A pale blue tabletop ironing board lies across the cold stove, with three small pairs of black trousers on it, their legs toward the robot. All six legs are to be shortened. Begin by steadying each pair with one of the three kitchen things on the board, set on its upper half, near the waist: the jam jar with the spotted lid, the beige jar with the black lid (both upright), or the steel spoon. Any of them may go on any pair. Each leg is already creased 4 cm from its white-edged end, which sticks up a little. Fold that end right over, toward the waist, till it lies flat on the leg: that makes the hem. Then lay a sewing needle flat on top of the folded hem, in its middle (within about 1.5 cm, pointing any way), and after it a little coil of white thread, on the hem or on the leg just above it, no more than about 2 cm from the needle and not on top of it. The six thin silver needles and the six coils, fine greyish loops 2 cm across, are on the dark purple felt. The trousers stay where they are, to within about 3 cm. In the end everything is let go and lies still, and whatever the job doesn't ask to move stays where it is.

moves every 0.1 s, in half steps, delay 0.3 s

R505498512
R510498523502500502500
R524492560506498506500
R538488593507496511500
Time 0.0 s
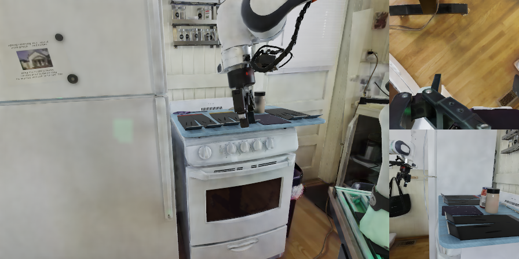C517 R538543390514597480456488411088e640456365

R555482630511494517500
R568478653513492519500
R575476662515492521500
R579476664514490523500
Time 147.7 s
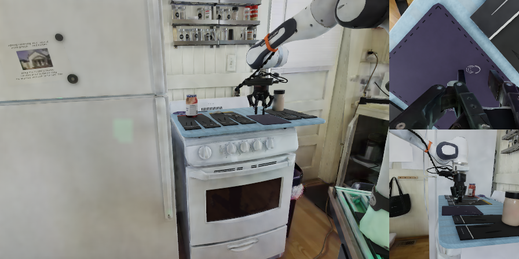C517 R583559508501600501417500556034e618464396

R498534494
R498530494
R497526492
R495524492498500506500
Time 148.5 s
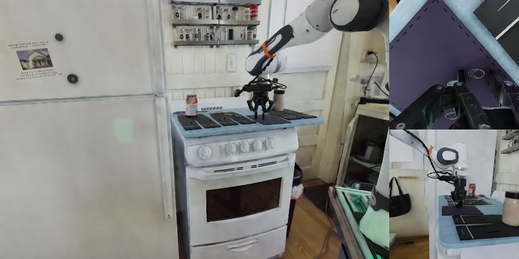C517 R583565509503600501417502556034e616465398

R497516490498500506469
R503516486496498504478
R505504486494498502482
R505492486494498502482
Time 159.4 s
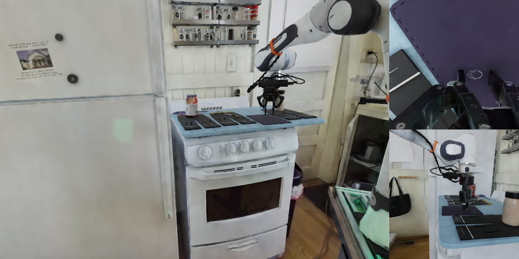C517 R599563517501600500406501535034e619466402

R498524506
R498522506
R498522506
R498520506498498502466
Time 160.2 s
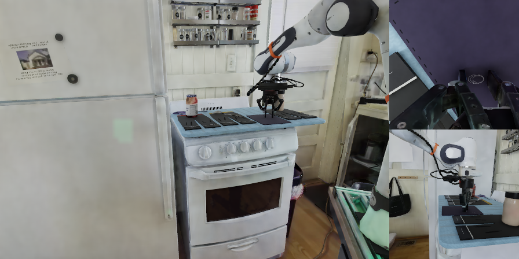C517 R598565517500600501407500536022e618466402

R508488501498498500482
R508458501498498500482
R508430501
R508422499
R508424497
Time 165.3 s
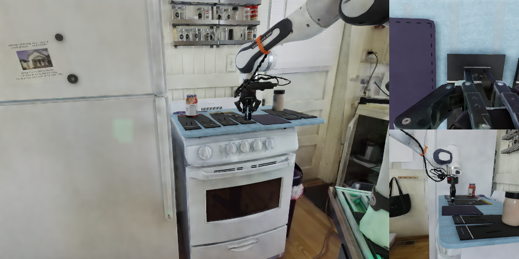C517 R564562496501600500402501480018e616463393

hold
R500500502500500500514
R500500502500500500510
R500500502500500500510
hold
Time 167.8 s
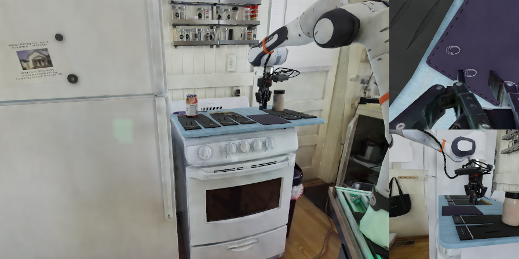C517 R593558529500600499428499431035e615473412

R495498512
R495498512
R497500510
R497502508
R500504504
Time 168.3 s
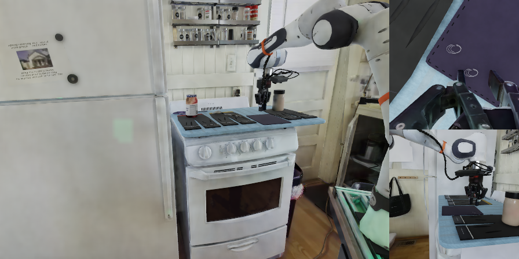C517 R593558529500600500428500430035e615473412

R500504502
hold
hold
R502498498
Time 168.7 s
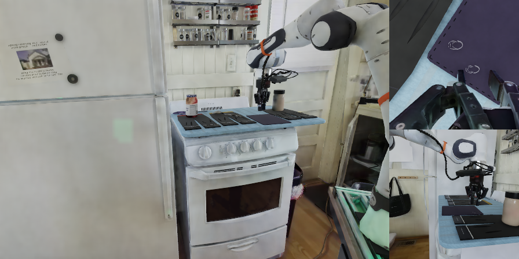C517 R592558530500600500429501430035e614474413

R502496496
R502498496
R502498496
R502498496
R502498496
R502506496
R502512496
R502522496
R502532496
R502540498
R500542500
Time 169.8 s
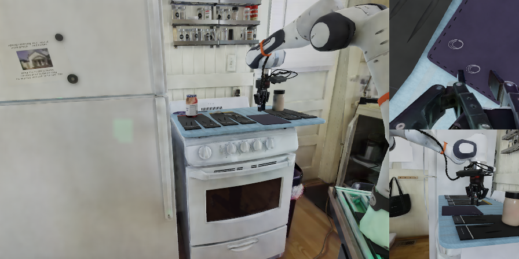C517 R592559530501600500429501430035e614474413

R500540502
R498536504
R496530504
R496526504
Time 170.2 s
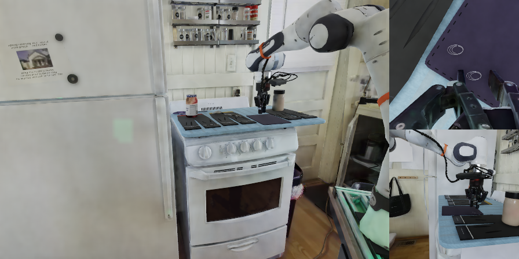C517 R593563530502600498428500430035e614475414

R496520502
R494518502
R494516502504500504465
R496514502504500504465
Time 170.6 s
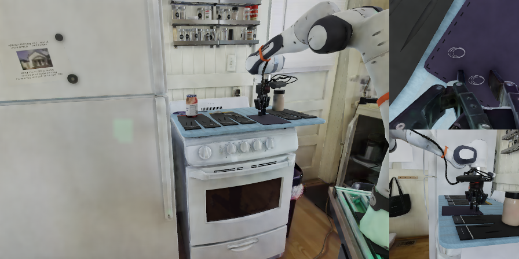C517 R593565530502600498428500430035e613475415

R496514502504500504468
R496514500502500502478
R496504500502500502482
R496492500502500502482
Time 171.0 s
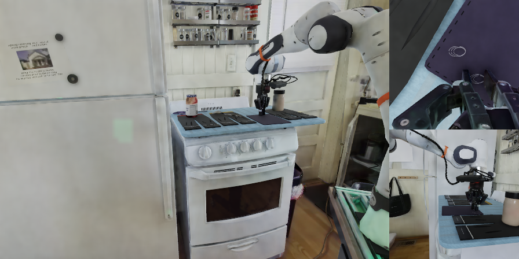C517 R593565530501600499428500430020e613475415

R496462500502500502482
R496434500
R496426496
R500430494
R502454494
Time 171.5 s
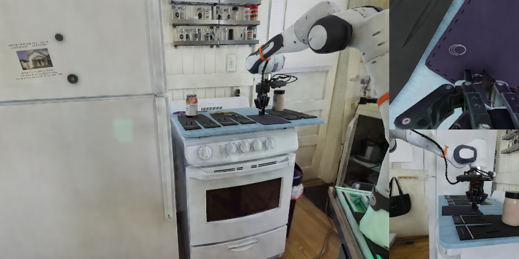C517 R592562531501600499428500430018e614475414

R504478494
R504494496
R506500496
R506500496
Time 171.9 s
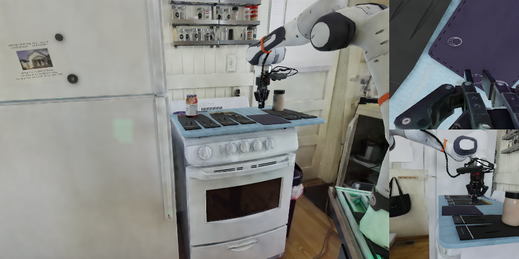C517 R592554531499600500429500430018e615474413

R506500496
R504500496
R504500496
R504500496
R504500496
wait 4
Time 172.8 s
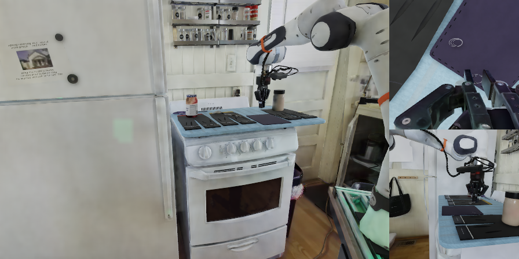C517 R592554531500600500428500430018e615474413

R498498498
R496498498
hold
R508500497500502500490
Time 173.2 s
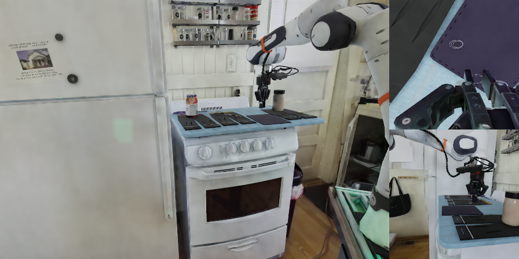C517 R593554530501600500428500430018e615474413

R522500494500506500490
R559498486500516500490
R592496478502526500490
R632494469502536502490
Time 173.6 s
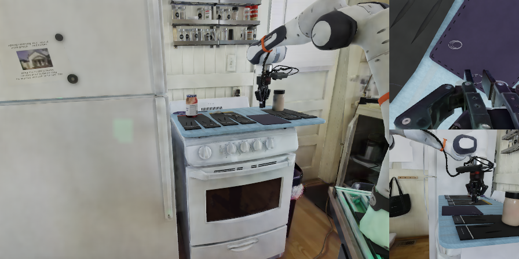C517 R593554530501600499428500431018e616473412

R659492459504542502490
R672492452504546502490
R674492448504548502490
R666496447504548502490
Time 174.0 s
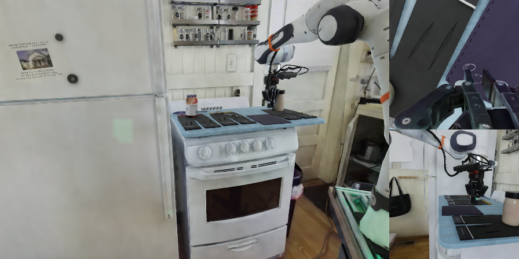C517 R609553526502600498418500443018e621469408

R660498451504548502490
R629520463504540502490
R600542473506532502490
R557552488504520500490
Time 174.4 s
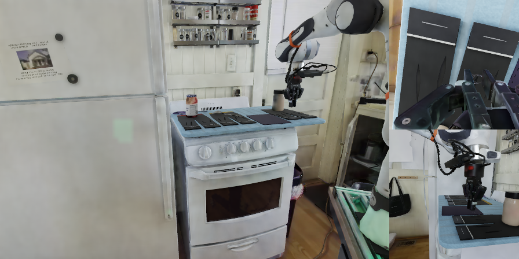C517 R633552519501600498408500462018e628464402

R528556498504512500490
R508546507504506498490
R503536514
R501522518
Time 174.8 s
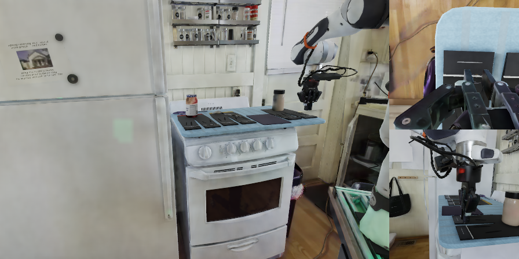C517 R649558513500600498403499477018e633462399

R503512520
R503506520
R502504522
R503502520
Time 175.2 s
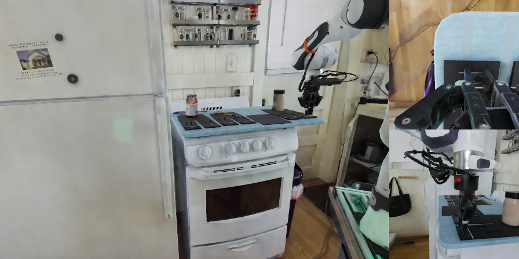C517 R649562512500600498403500478018e633462399

R503504520
R503504518
R501502514
R501500512
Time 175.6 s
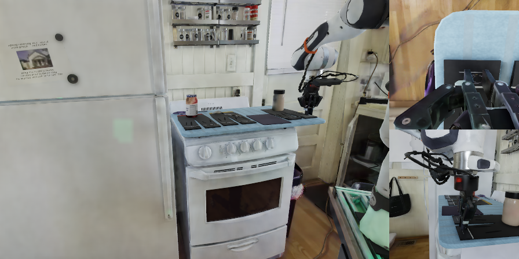C517 R649562513500600499403500478018e633462399

R501498508
R502496506
R502496502
hold
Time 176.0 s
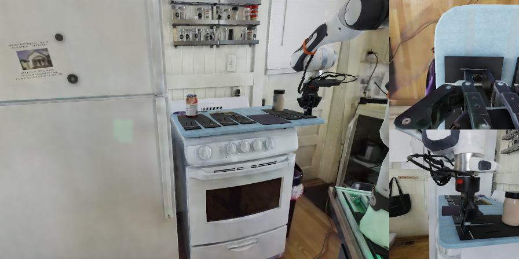C517 R649563514501600500402501479018e632463400

hold
hold
R498500496
R498500496
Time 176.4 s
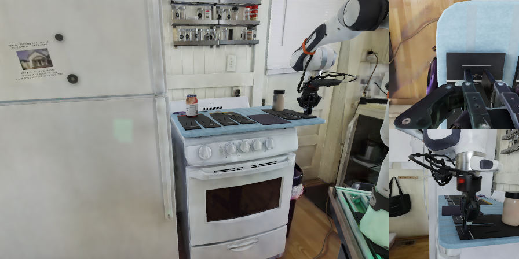C517 R649563515501600500402501479018e632463400

R498500496
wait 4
R500500500500498502514
R500498500500498502510
R502498500500500500510
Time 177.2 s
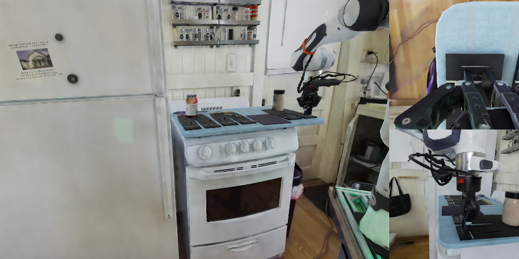C517 R649563515501600500402501479018e632463400

hold
R502486500
R502474500
R496442502500498500500
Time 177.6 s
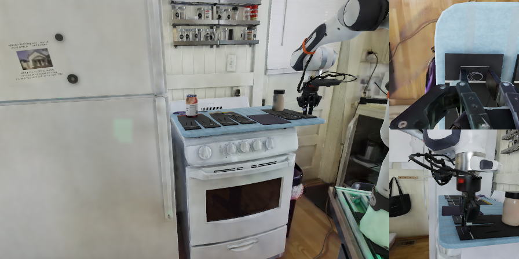C517 R649563515500600500402500478028e632463400

R492416501
R463418508500486500500
R437428514502476498500
R394454525502460498500
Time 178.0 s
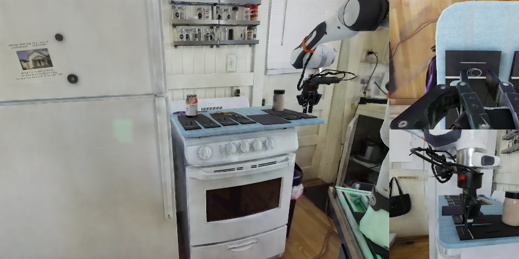C517 R648558516500600499403499478028e632463400

R361478535500448496500
R341492543500442496505
R334500553500438496505
R350510554500444496506
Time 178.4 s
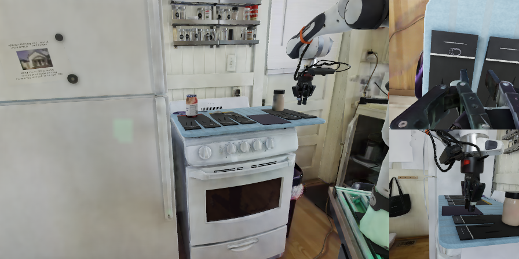C517 R635548518498600500407498462028e630463400

R368516553498448496500
R409538544498462496500
R441556536500474498500
R474560524500486498500
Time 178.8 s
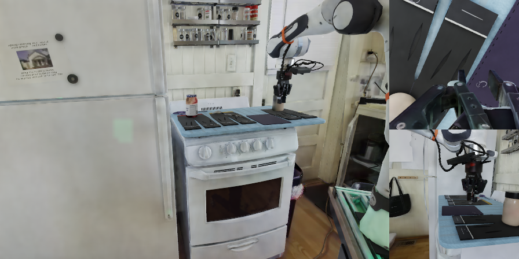C517 R611548524499600500423499436035e623466404

R491554519502494500500
R497534518
R497516514
R499506512
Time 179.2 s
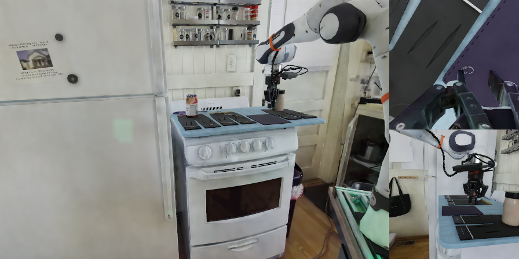C517 R604555526501600498430499429035e619470409

R499502510
R499502510
R499502510
R500502506
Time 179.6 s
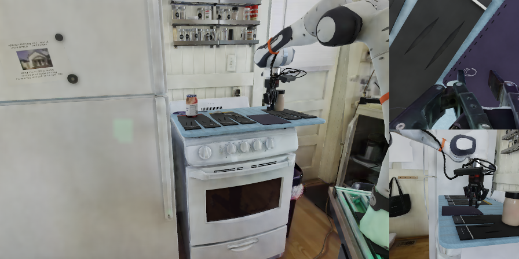C517 R603558527501600498431499428035e618471411

R498504502
R498504498
R498502496
R498500496
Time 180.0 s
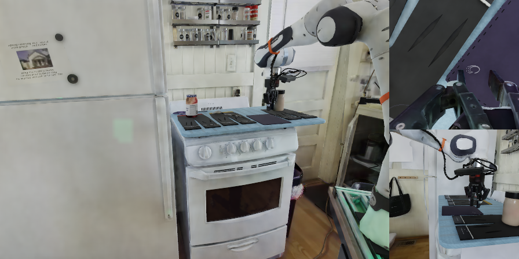C517 R603557529500600500430500428035e618471411

R500498496
R500498496
R500498496
R500498496
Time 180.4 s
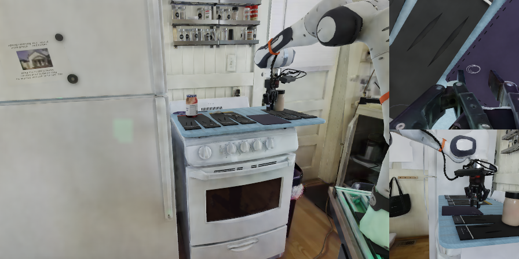C517 R603558529500600500430500428035e618471411

R500496496
R500496498
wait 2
R500510498
R500518498
R500526500
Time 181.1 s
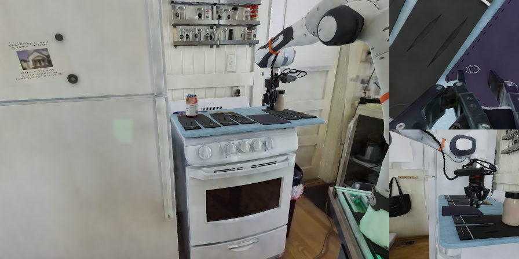C517 R603558528500600500430500428035e618471410

R500532500
R500534502
R500534504
R500532506
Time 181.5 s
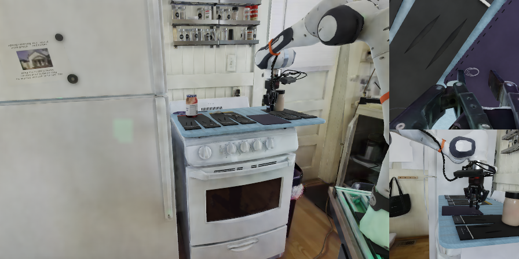C517 R603560528500600500430500428035e618471410

R499530508
R499528510
R501528510
R501522512
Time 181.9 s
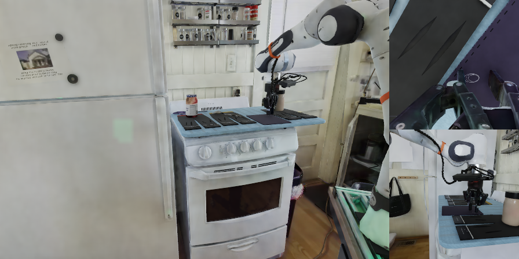C517 R603564527500600500430500428035e618471410

R501518512
R501516512500498498465
R501514512500498498465
R499514510500498498468
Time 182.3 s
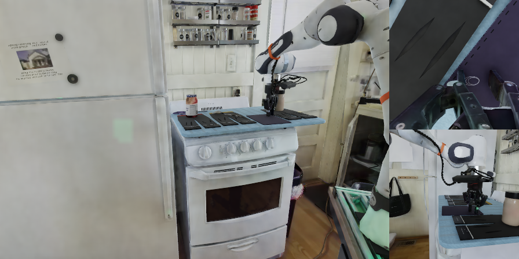C517 R603565527499600500430499428035e618471410

R496514506498498498478
R496502506498500498482
R496490506498500498482
R496462506498500498482
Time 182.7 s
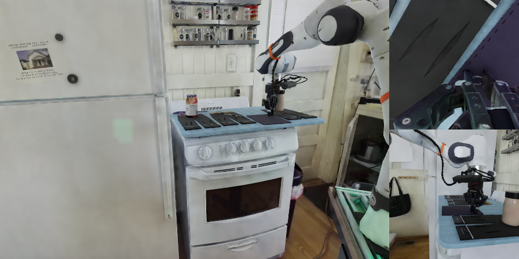C517 R604565528499600501430500428018e618471410

R496432504
R496426502
R500428500
R504454500
R508476503496502494490
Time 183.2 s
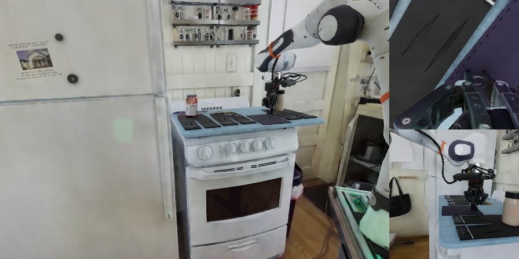C517 R603561528499600501431500428018e619471410

R510492503496502494490
R512498503497502492490
R512500505497502492490
R512500505497502492490
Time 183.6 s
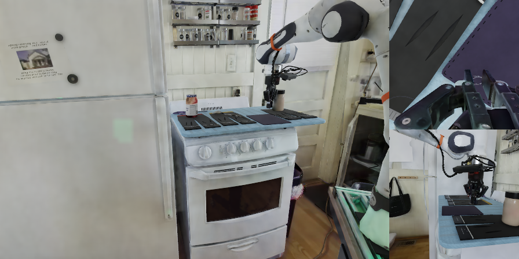C517 R602554528497600502431499428018e620469408

R510498507496502494490
R507500509498502494490
R505502508
R504504506
